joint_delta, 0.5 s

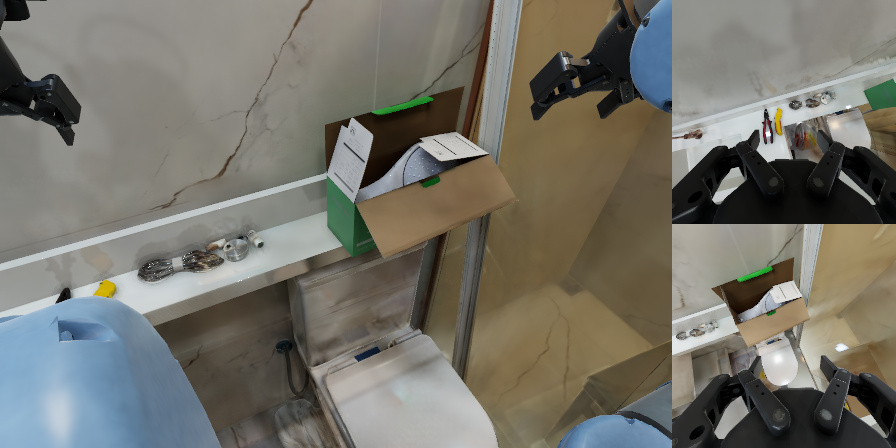R joints -72 -53 -113 -76 83 16, 371 -359 434, 49 2 -87, 0 -100 -3, 87. L joints -62 -64 -107 -78 85 23, 417 354 406, 34 9 -93, 8 -99 -7, 88. Camera -123 -1 708, 74 -7 -67, -10 -100 0

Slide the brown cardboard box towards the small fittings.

L223305550598733209500
